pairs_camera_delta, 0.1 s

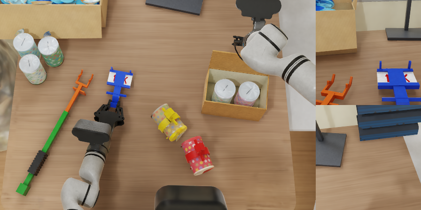R 240 -168 1223, 8 -15 98, 99 14 -6, 0. L -133 0 1376, 18 -69 70, 98 18 -7, 20. Camera 1324, 0 -34 -94

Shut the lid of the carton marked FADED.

R: position x=-5 y=+25 z=-14 rotation rx=-4.9 ry=-1.0 rz=+0.3 | L: position x=-3 y=-2 z=-13 rotation rx=-1.0 ry=+0.0 rz=+0.0 grip=-20
